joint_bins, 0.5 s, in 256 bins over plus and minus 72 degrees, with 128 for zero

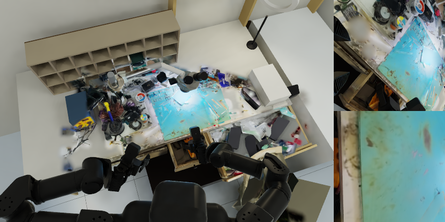R joints -57 -45 92 -104 -93 18 -44, 470 -104 -103, 58 19 -79, 32 -95 0, 85. L joints -83 88 -90 -159 115 30 53, 312 147 134, 59 -31 -74, -47 -89 0, 51. Camera 49 40 1222, 41 0 -91, 3 -100 2

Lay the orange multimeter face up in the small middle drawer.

128 128 128 128 129 128 128 118 128 128 128 128 128 128 128 140
